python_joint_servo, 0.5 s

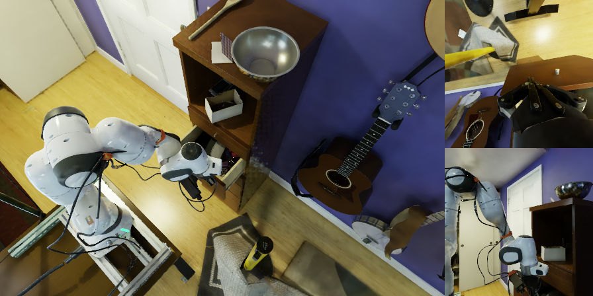R joints -10 5 -11 -155 10 167 -22, 413 -167 67, 15 -3 -99, 13 99 -1, 0. Camera 116 -532 1284, 33 31 -89, 68 -73 0
arm.servo_j([-0.171, 0.080, -0.197, -2.700, 0.177, 2.916, -0.385])
arm.gripper.move(0.000)

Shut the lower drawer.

arm.servo_j([-0.271, 0.252, 0.038, -2.566, 0.511, 3.174, -0.509])
